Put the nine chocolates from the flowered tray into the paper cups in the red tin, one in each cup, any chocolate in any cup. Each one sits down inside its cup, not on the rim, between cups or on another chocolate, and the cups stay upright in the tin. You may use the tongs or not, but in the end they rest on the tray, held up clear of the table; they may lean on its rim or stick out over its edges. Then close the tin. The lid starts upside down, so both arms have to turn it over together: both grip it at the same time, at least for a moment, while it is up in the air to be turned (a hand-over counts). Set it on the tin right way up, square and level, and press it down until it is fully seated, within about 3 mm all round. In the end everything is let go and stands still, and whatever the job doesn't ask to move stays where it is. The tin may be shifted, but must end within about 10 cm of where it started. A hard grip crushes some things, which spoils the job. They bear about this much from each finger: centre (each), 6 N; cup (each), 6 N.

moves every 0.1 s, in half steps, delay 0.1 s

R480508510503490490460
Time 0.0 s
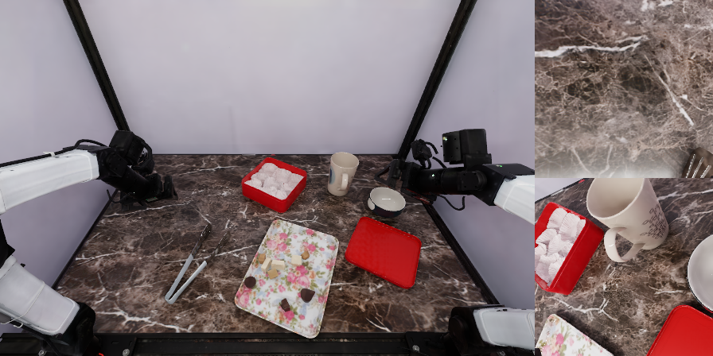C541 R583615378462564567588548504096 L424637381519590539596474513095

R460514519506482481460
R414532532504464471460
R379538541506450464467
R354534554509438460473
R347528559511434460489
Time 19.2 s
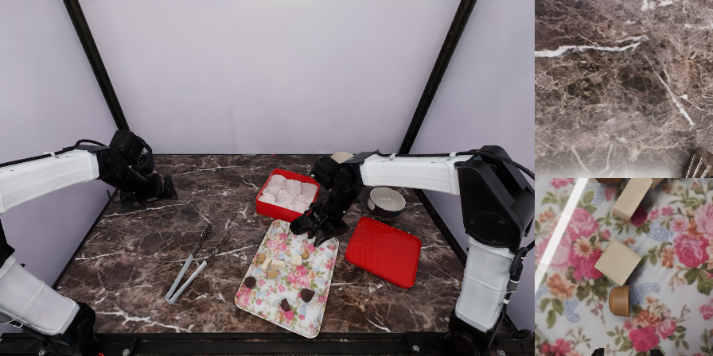C541 R533650355463591483456499590026 L424637381519590539596474513095

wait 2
R497510497499506498510
R495520491497512499510
R488534490497512499506
R478540493500510500500
R473530502505508502500
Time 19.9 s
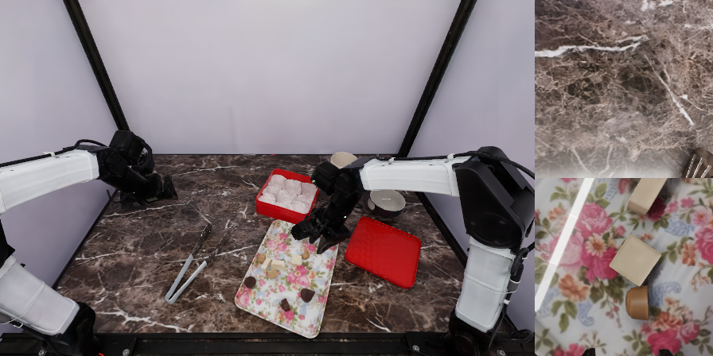C541 R534653352465592480458503591035 L424637381519590539596474513095

R472530506505506502500
R476534509504506500500
R477534508504506500500
R479538508
R483538506
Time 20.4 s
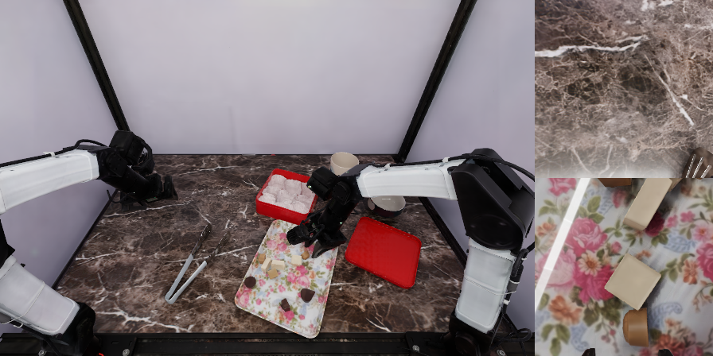C541 R531656351463591483459501591035 L424637381519590539596474513095

R484538508
R486538507
R485540506
R487538505
R489532506
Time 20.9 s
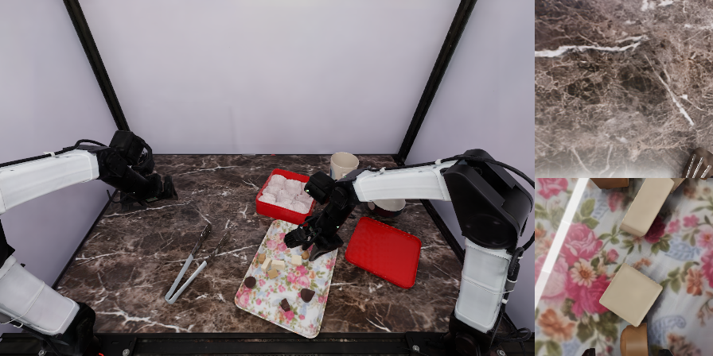C541 R529659351462591483459500591035 L424637381519590539596474513095

R492526507
R494524507
R494524507
R494524507
R496520506
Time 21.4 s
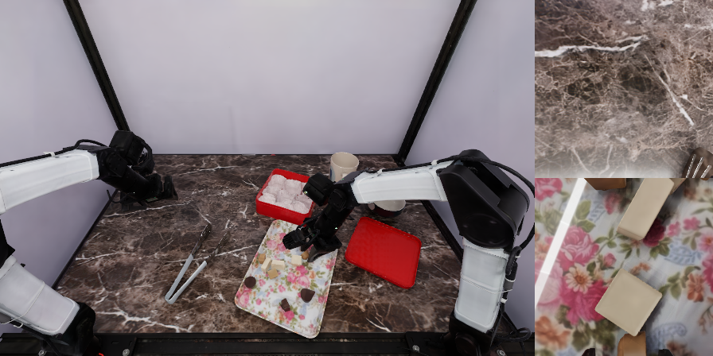C541 R529661351462591483460501592035 L424637381519590539596474513095

R498514505
R500504506
R500500506
R501500504
hold
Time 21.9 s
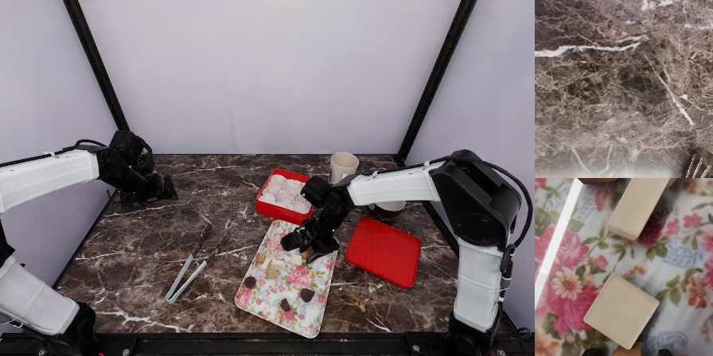C541 R528663352463592484461501592035 L424637381519590539596474513095

hold
R500500500500498500474
R500500500500498500474
R500500500500498500484
R500498500500498500494
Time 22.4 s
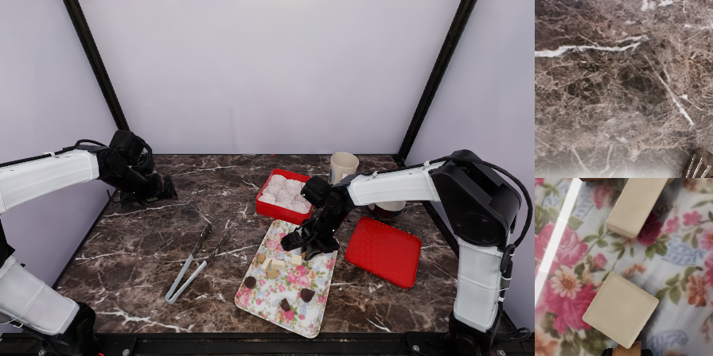C541 R528663352464592484461501592016 L424637381519590539596474513095

R500498500500498500494
R500498500498500501494
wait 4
R512472485494498496490
R524446472488498490490
R500400504492506496504
R473362538500516506500
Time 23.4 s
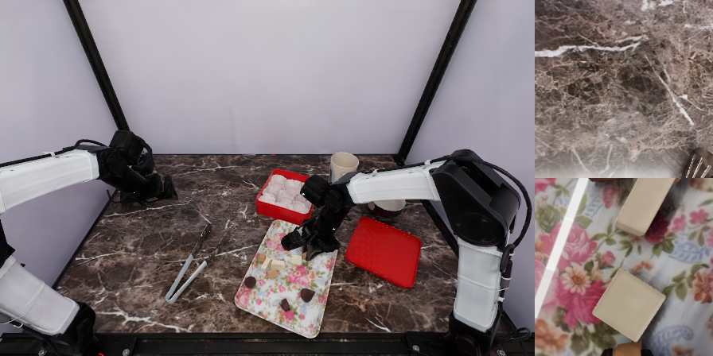C541 R529661351467592481461505592016 L424637381519590539596474513095

R448362583507536514500
R439386606505554519500
R441434622497566516500
R437476636490572512500
R427492649490574514500
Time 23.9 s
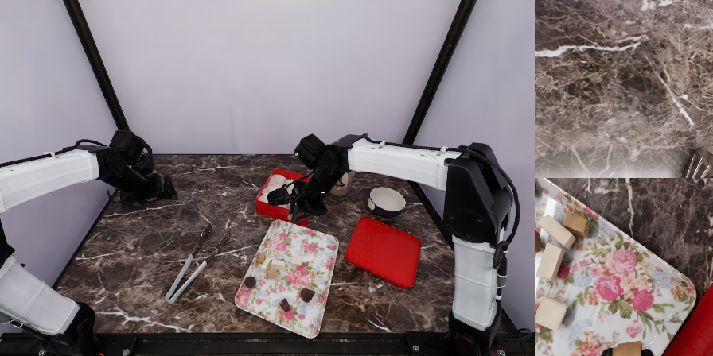C541 R517639369455589495481496598016 L424637381519590539596474513095

R421488655494574519500
R427484642501566519500
R435482631505560519500
R449510604505544513500
R460534587505530509500
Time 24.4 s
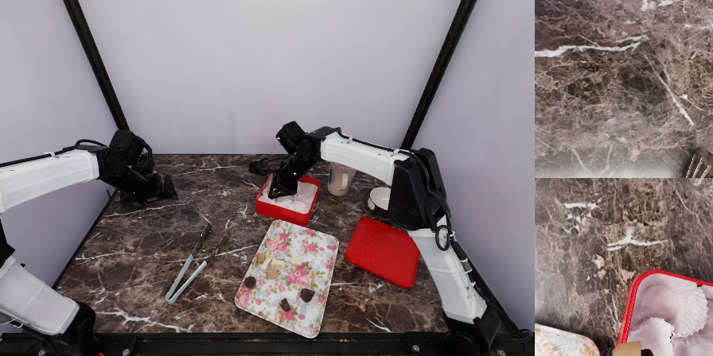C541 R503641394449585509517499599016 L424637381519590539596474513095

R477556560503518503500
R490568538503512501500
R500554523503510501500
R502540518503508503500
R501520521506508504500
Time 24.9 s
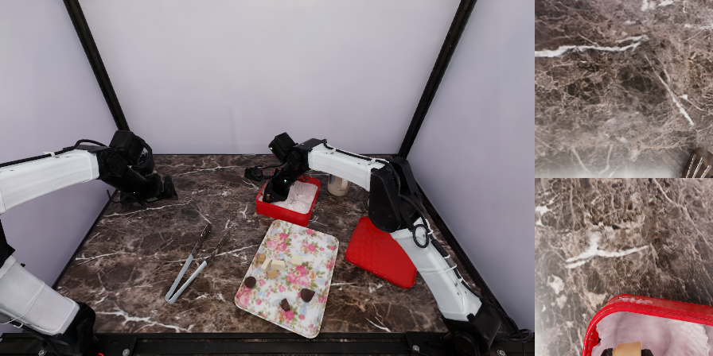C541 R500654399451586510524502597016 L424637381519590539596474513095

R499508522508508504500
R499500522508508504500
R499496522506508504500
R501496519506508504500
R500498517505506502500
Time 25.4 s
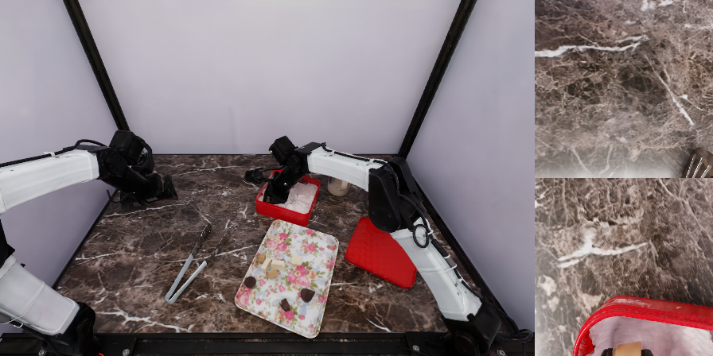C541 R499656399450586511524502597016 L424637381519590539596474513095

R502496516505506502500
R500492513505504502500
R499492509
R499492503
R498490501
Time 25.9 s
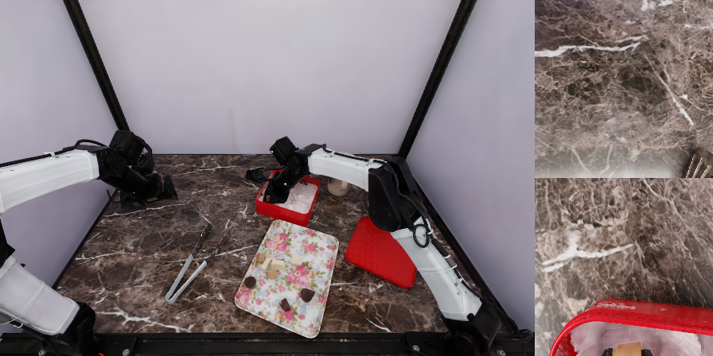C541 R500657402450586514527500596016 L424637381519590539596474513095

R499490498
R499492498
R499492498
R499490498
R499490498
R499490498
R500490500
R500490500
R498490501
R498490501
R498490501
R498492501
R500494500
R499496498
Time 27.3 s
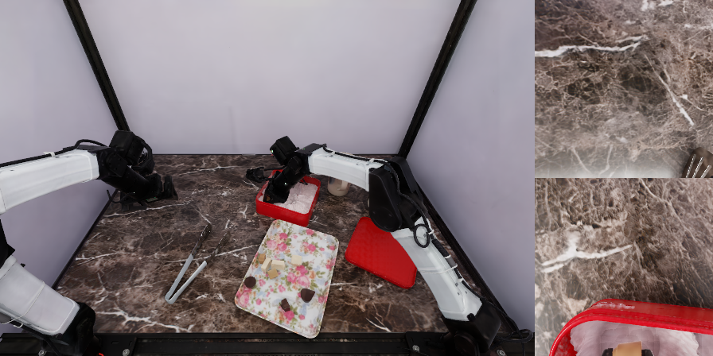C541 R500657402450585514527500596016 L424637381519590539596474513095

hold
hold
hold
hold
hold
R500504500497500499514
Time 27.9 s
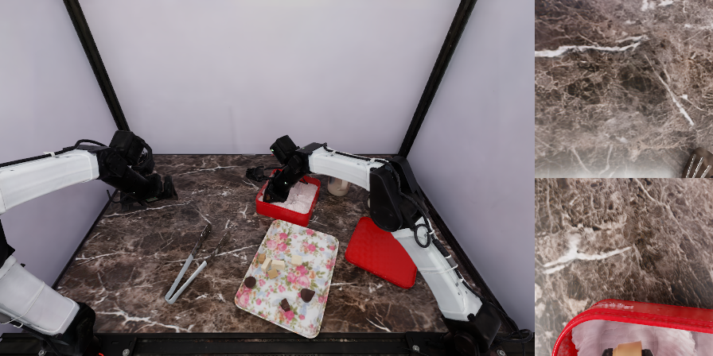C541 R500656402450585514527500596016 L424637381519590539596474513095

R500502500497500499506
hold
hold
R499508498
R499510498
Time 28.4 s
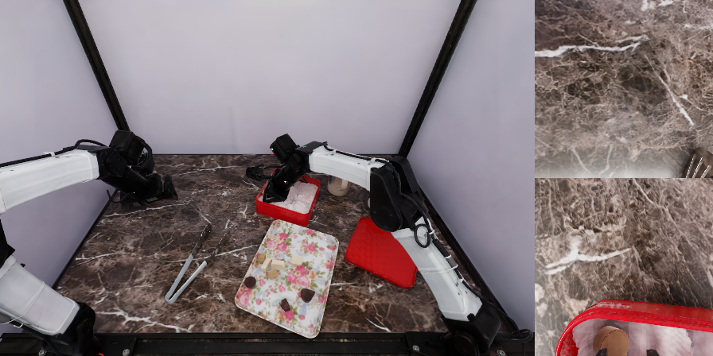C541 R500655402450585515527500596022 L424637381519590539596474513095

R499512498
R495480504504500505500
R493452509510500509500
R512428485509500507500
R531406463510502503500
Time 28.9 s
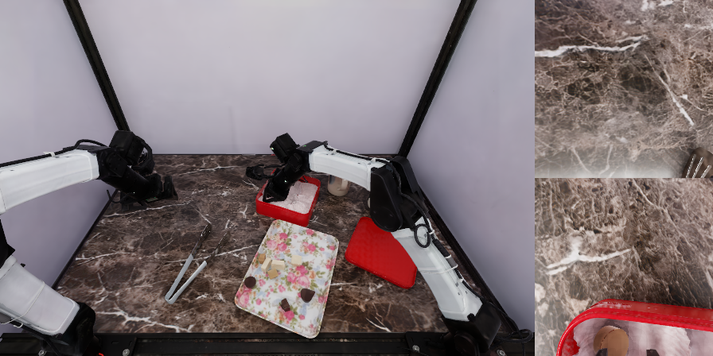C541 R500654402450585515527500596022 L424637381519590539596474513095

R542400433508500493500
R541406421509498484500
R551460390500496472500
R563518353489496459500
R577556333482496451500
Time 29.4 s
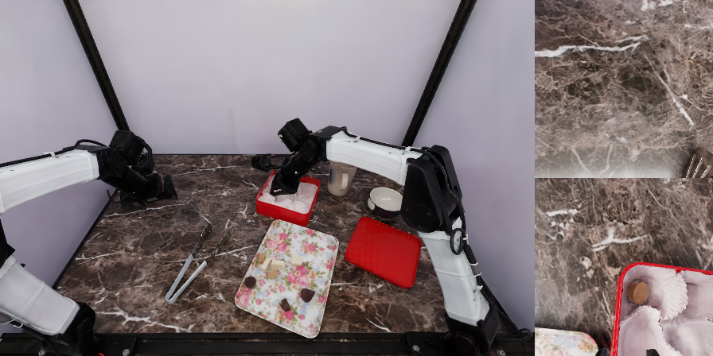C541 R507638389453587517526495596022 L424637381519590539596474513095

R581556338482496451500
R576540359487498458500
R571530374491498463500
R560524397493500469500
R554524410494500472500
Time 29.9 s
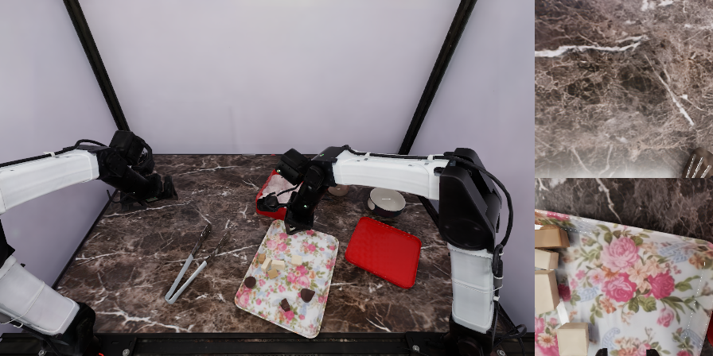C541 R518645360475597505519500598022 L424637381519590539596474513095

R543522433496502478500
R538520448498502482500
R531514467499502485500
R525510480500502489500
R521508488499502492500
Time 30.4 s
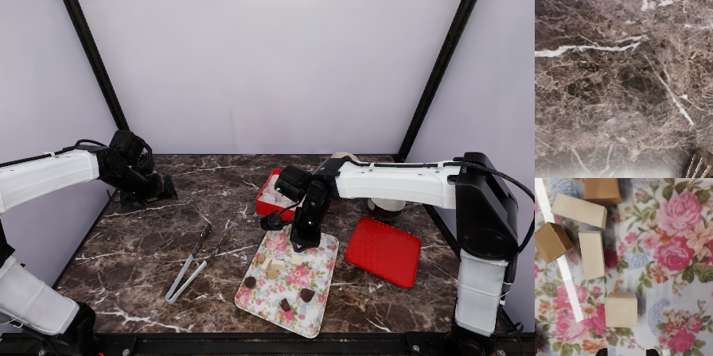C541 R522647350484599502517501598022 L424637381519590539596474513095

R522508490499502492500
R521508488499502492500
R519508489499502492500
R518506491500502494500
R511502494
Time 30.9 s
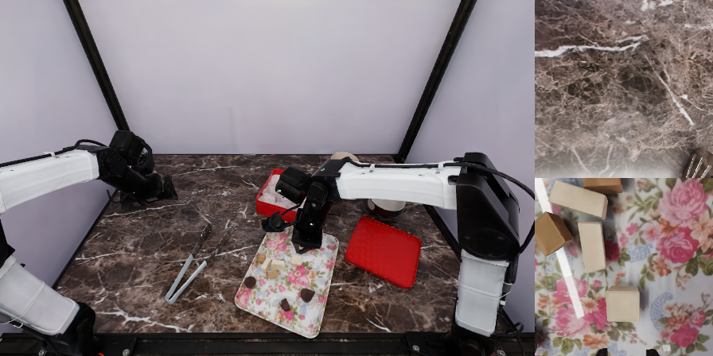C541 R523648349486599501518501598022 L424637381519590539596474513095

R505500496
hold
hold
hold
hold
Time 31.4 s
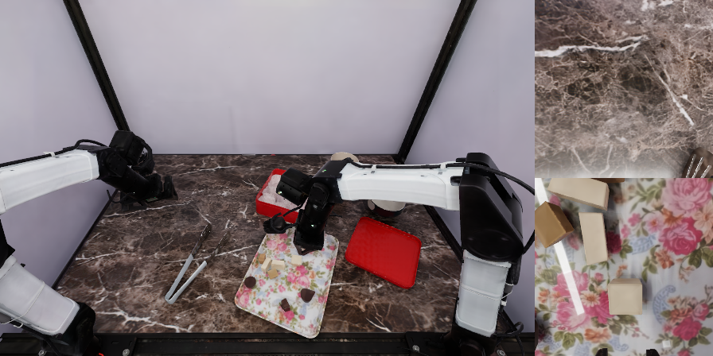C541 R524648348487599502518501598022 L424637381519590539596474513095

hold
R491524503501502504523
R480546510504504505523
R479564508504504505515
R474570512504502505500
R478572510501502502500
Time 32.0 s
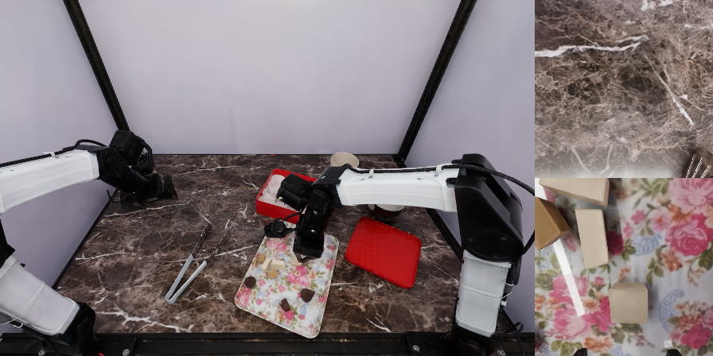C541 R524652347487599502519501598044 L424637381519590539596474513095

R484572508
R486552507
R488534507
R485522510
R488520509
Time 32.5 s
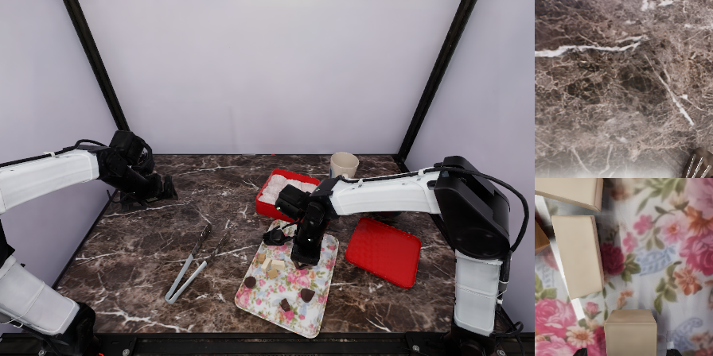C541 R524660347487599502520501598044 L424637381519590539596474513095

R489520506
R491520505
R493518505
R494512502
R496504501
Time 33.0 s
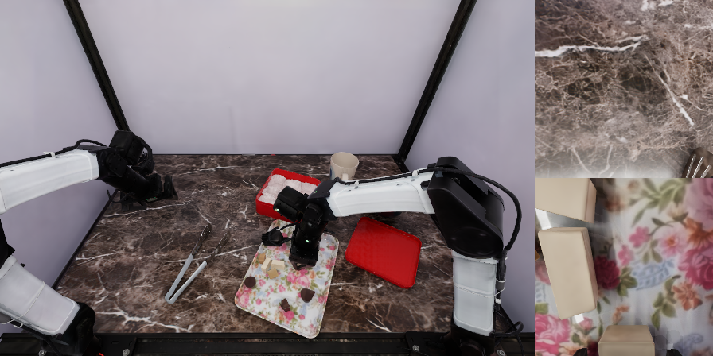C541 R523663348487599502520501598044 L424637381519590539596474513095

hold
hold
hold
hold
R500498500499500498473
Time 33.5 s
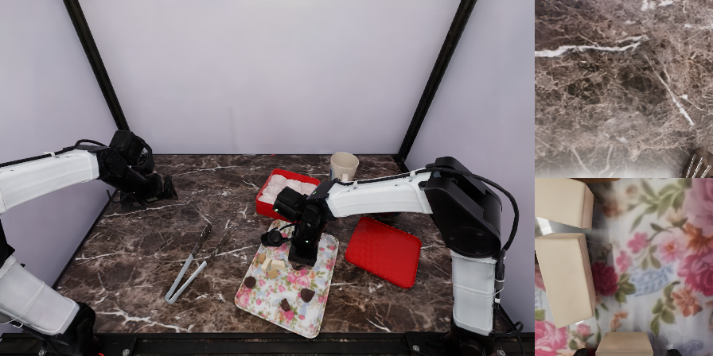C541 R522663348486599502520500598044 L424637381519590539596474513095

R500498500499500498473
R500498500499500498483
R500498500499500498493
R500498500499500498493
R500498500499500498493
hold
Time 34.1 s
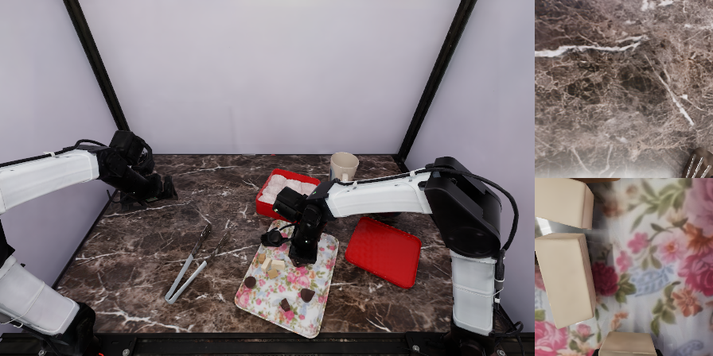C541 R522663348487599502520500598025 L424637381519590539596474513095

hold
hold
hold
hold
R514472491496498495490
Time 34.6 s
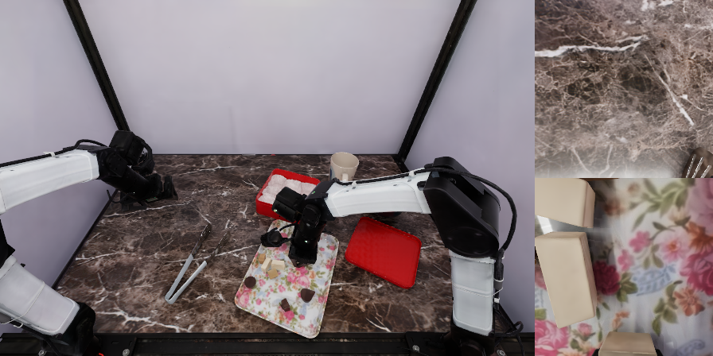C541 R522663348488599502520501598025 L424637381519590539596474513095

R527446481491496488490
R520406503495498493490
R513374529502498499490
R515378575510506505490
R526394610517512505490
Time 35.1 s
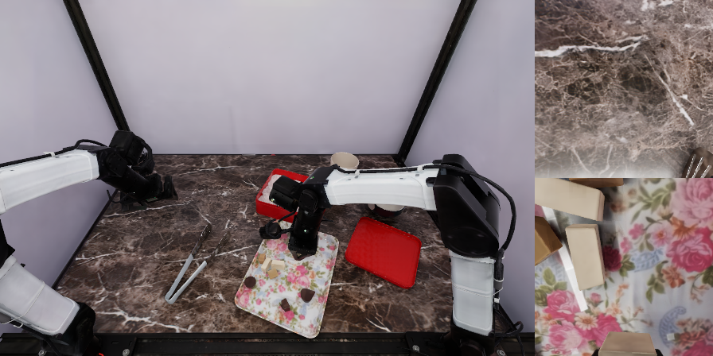C541 R522652350490600500520502598025 L424637381519590539596474513095

R549436640515520499490
R559472653512520493490
R558502656509520490490
R555514655507518491490
R545506645511516494490
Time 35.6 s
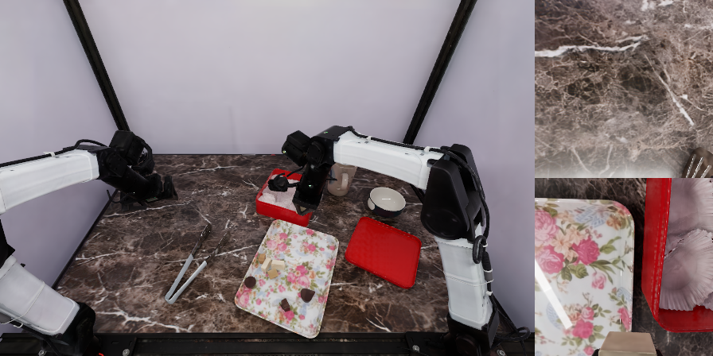C541 R527640379489599512536493593025 L424637381519590539596474513095

R535496636512514498490
R523514609510510498490
R515534586508506497490
R515564546500502494490
R514576520495498493490
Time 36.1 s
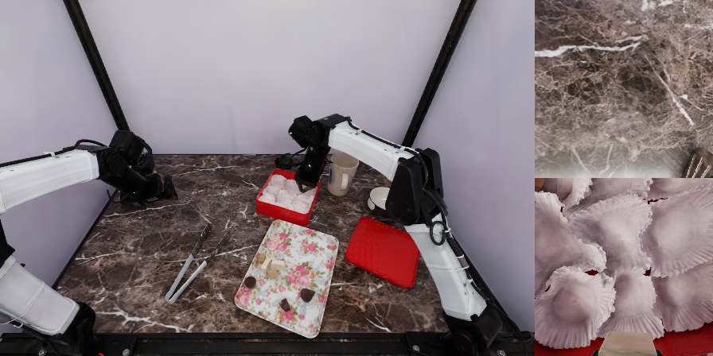C541 R531644403490598519546487588025 L424637381519590539596474513095

R513566506495496493490
R512556504497496497490
R507538508
R506526511
R505514513
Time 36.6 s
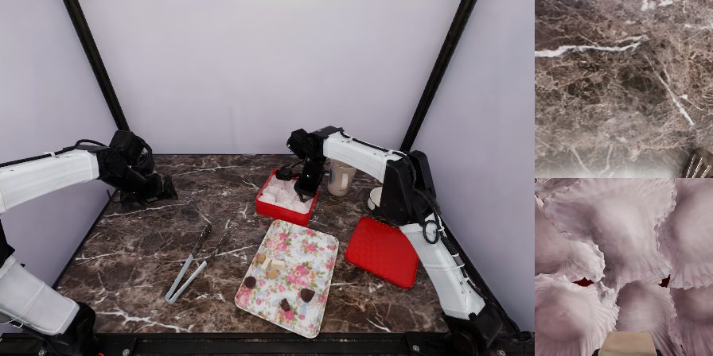C541 R532654402494599514546490588025 L424637381519590539596474513095

R505512513
R506512511
R508512510
R507510508
R505504507
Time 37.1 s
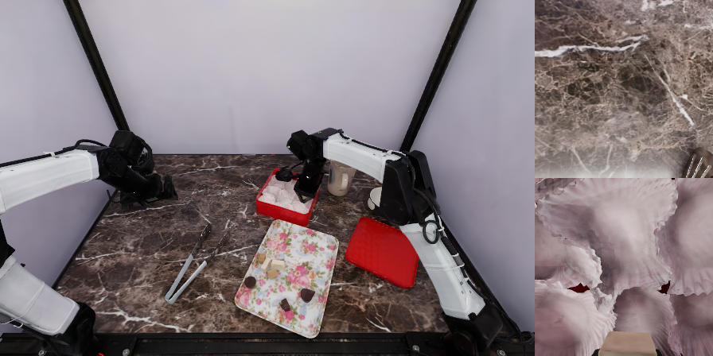C541 R532655402494599515545489589025 L424637381519590539596474513095

R502498506
R498496501
R497496499
R497496499
R499496498
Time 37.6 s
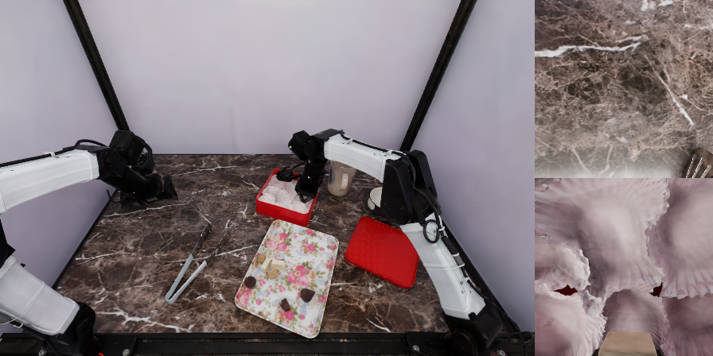C541 R533656403494599516544489589025 L424637381519590539596474513095

R499496498
R499496498
R499496498
R499496498
R499496498
R499496498
R500496500
R500496500
R502496499
R499496498
hold
hold
R502496499500500500514
R502496499500500500506
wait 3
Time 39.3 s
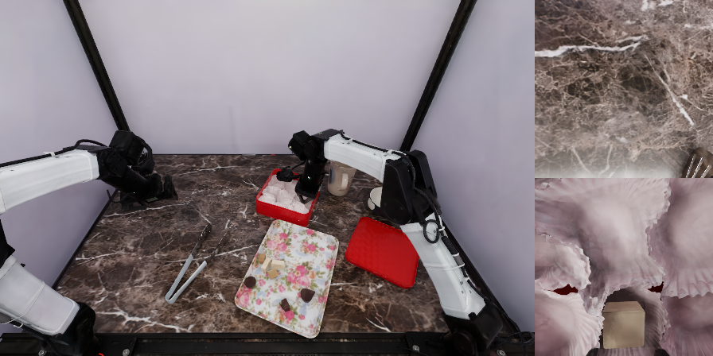C541 R533656403494599516544489589031 L424637381519590539596474513095

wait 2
R494466507508502505500
R489434510517502511500
R485404488522500520500
R481384466524500525500
R481414415518498525500
R471452381510494528500
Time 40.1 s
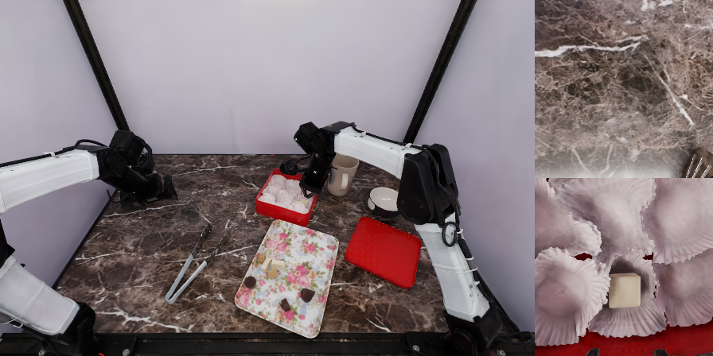C541 R535644399489597522545485588031 L424637381519590539596474513095

R468500345501492525500
R466522338496492525500
R465526342497494527500
R466522344498496529500
R468518343498496529500
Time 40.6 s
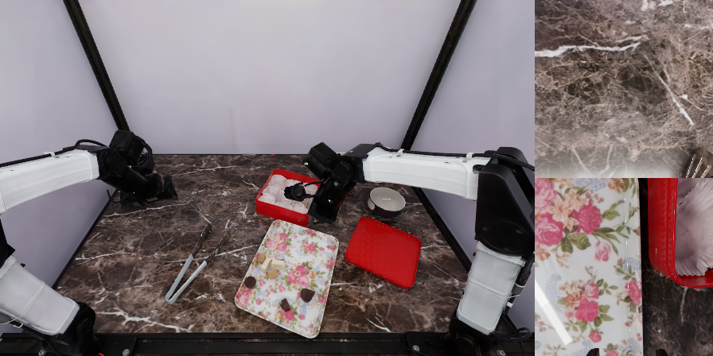C541 R535643366480596519540490591031 L424637381519590539596474513095

R470518343497496527500
R470518355496494525500
R473520365496496523500
R477520391494496519500
R479520408495498517500
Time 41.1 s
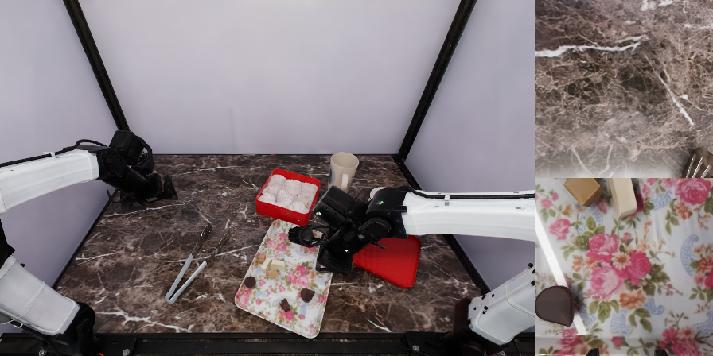C541 R534646334469594515532496595031 L424637381519590539596474513095

R481516437496500512500
R483514455497500510500
R485510478498502507500
R488510492500504506500
R489510498500504504500
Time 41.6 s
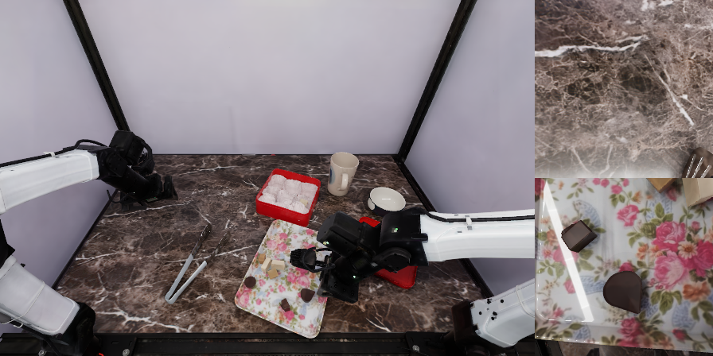C541 R533647322464593512529499596031 L424637381519590539596474513095

R489510500
R489510500
R489510500
R491510499
R494510500
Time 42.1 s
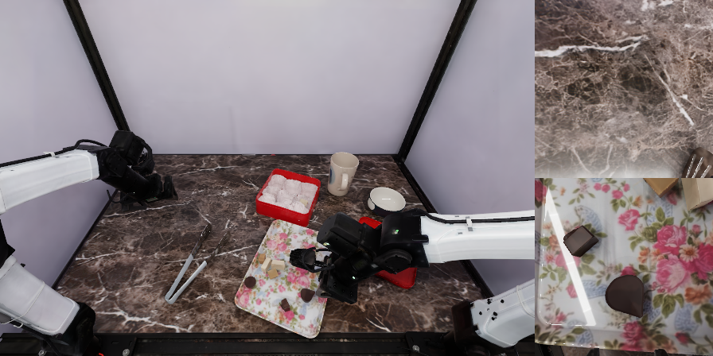C541 R532647322462592512530500595031 L424637381519590539596474513095

R496508501
R500508500
R502506499
R502502499
hold
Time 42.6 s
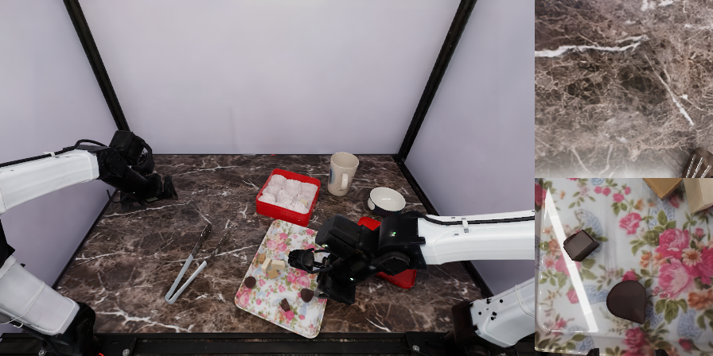C541 R531648322462592512531500595031 L424637381519590539596474513095

hold
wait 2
R483518506501506504518
R466534512503512508518
R462554514503510508511
R467560514502508506500
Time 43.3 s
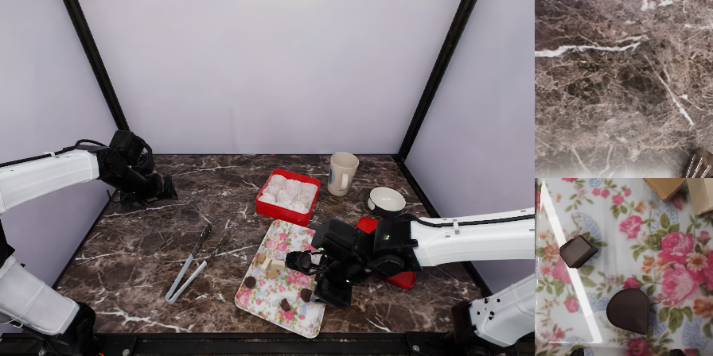C541 R529652322463592513532500595048 L424637381519590539596474513095

R475550513501506504500
R479540512503504503500
R485520510
R490508508
R492498507
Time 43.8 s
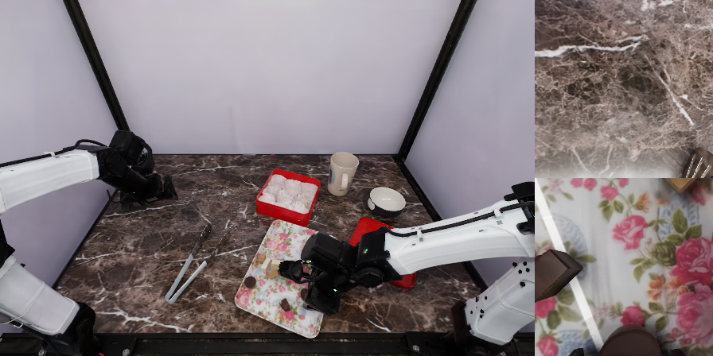C541 R527662323464592513535500594048 L424637381519590539596474513095

R493498505
R497498503
hold
hold
R501500502500500500474
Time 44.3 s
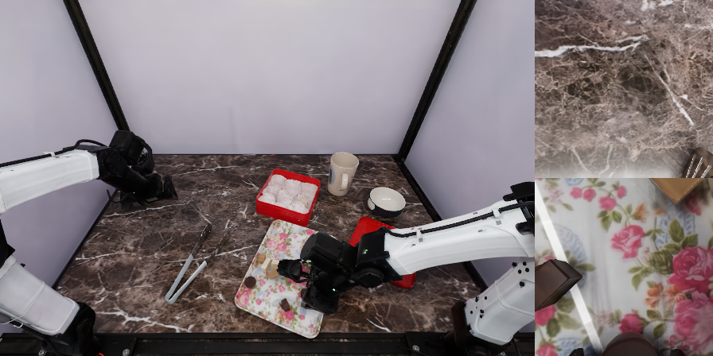C541 R526661323463592514535500594048 L424637381519590539596474513095

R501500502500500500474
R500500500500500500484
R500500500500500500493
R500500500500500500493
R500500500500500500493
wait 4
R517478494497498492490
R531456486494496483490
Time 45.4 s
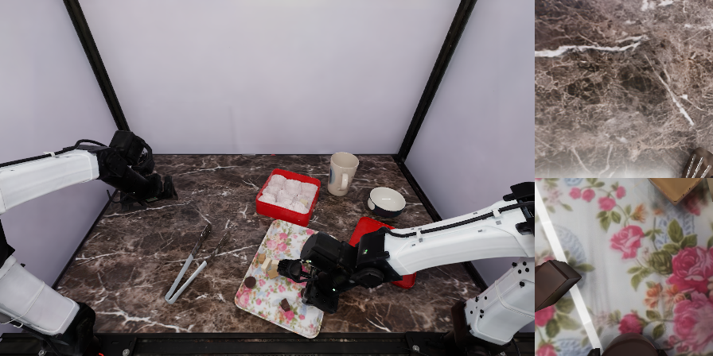C541 R526661324463592514535500594030 L424637381519590539596474513095

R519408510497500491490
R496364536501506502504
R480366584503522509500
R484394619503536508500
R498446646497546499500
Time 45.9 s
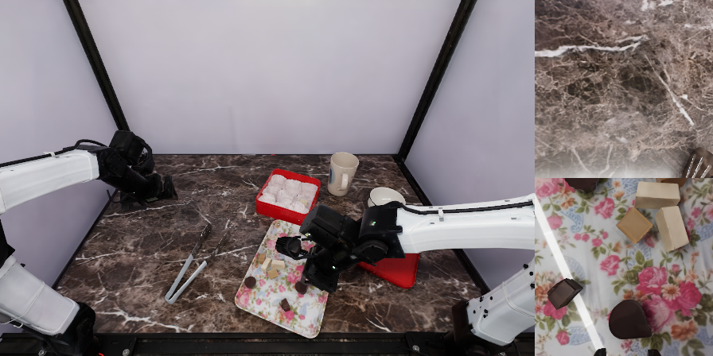C541 R523644331461590518541500591024 L424637381519590539596474513095

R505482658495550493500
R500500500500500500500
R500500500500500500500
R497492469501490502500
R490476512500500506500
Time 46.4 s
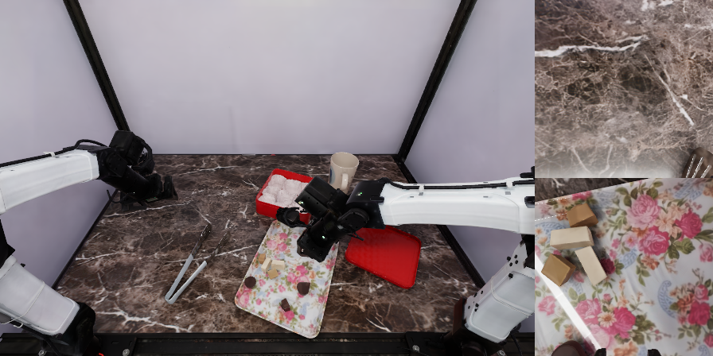C541 R523643344466591523554499584024 L424637381519590539596474513095

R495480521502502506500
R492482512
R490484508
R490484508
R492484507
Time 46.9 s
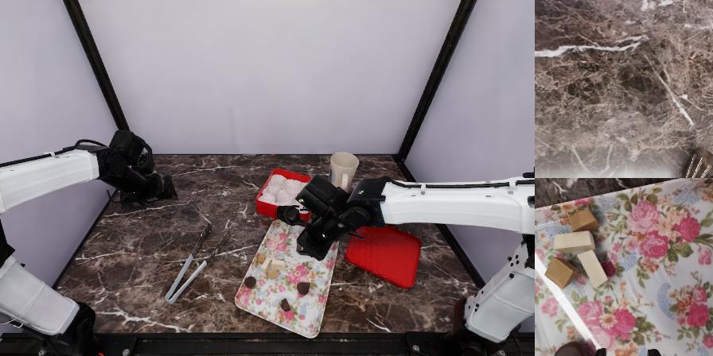C541 R523641345465591524555499584024 L424637381519590539596474513095

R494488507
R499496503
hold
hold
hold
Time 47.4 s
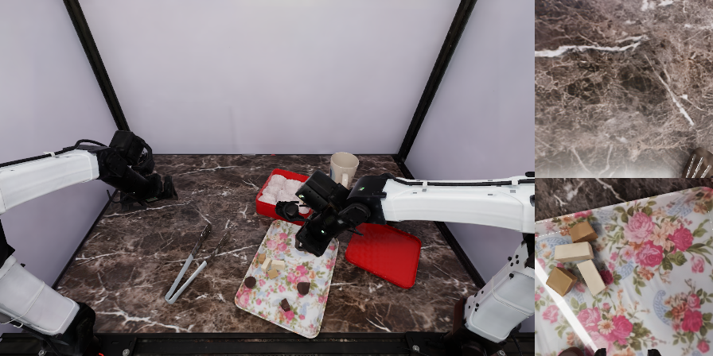C541 R522640347464590525555499583024 L424637381519590539596474513095

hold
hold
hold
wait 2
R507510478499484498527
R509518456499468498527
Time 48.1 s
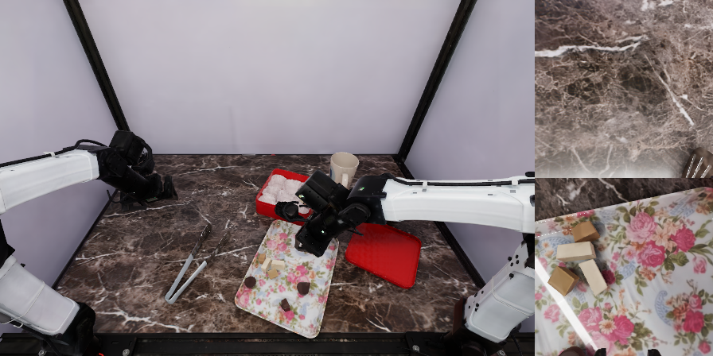C541 R522640346464590524554499584028 L424637381519590539596474513095

R525530429499456496517
R535536410499448496500
R533526411499450498500
R523520419501454502500
R516516439501464502500
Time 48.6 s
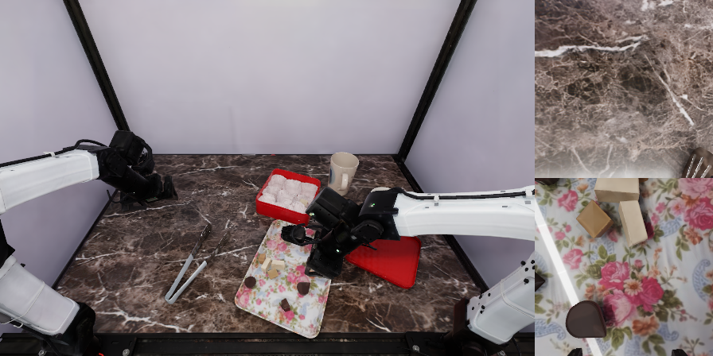C541 R528646335464592513534500594050 L424637381519590539596474513095

R514516450501472502500
R507508467501482502500
R502502478501488504500
R499498485501492504500
R500498487501494504500
